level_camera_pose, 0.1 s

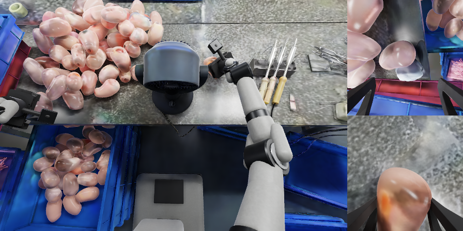R 169 663 479, -30 75 59, 80 -14 59, 57. L -518 543 212, -31 91 26, -28 17 -94, 75. Camera 705, -2 94 33, 100 2 0
R542666370470575559580486559057 L370636303469591526472517406075

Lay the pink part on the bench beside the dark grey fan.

R542667369470575559580486558080 L370636303469591526472517406076
